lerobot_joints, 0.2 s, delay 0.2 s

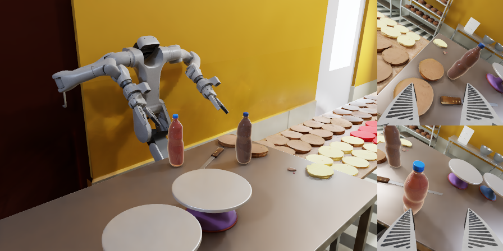R joints -139 -62 65 -168 115 -63 -55, 361 -255 239, 75 4 -66, 35 -87 35, 119. L joints 159 56 -41 -167 -98 0 54, 383 249 209, 82 -4 -57, 26 -87 43, 118. Camera 1669 -1187 812, -70 63 -34, 67 74 0
{"right_j1.pos": -138.6, "right_j2.pos": -61.6, "right_j3.pos": 65.4, "right_j4.pos": -167.8, "right_j5.pos": 115.3, "right_j6.pos": -63.1, "right_j7.pos": -55.5, "right_grip.pos": 99, "left_j1.pos": 159.4, "left_j2.pos": 55.7, "left_j3.pos": -40.8, "left_j4.pos": -167.0, "left_j5.pos": -97.8, "left_j6.pos": 0.0, "left_j7.pos": 53.7, "left_grip.pos": 98}

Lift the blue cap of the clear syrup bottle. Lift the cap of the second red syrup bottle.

{"right_j1.pos": -138.7, "right_j2.pos": -65.2, "right_j3.pos": 77.8, "right_j4.pos": -159.5, "right_j5.pos": 122.8, "right_j6.pos": -65.2, "right_j7.pos": -40.2, "right_grip.pos": 85, "left_j1.pos": 142.0, "left_j2.pos": 70.2, "left_j3.pos": -16.2, "left_j4.pos": -153.3, "left_j5.pos": -74.8, "left_j6.pos": -12.4, "left_j7.pos": 44.4, "left_grip.pos": 83}
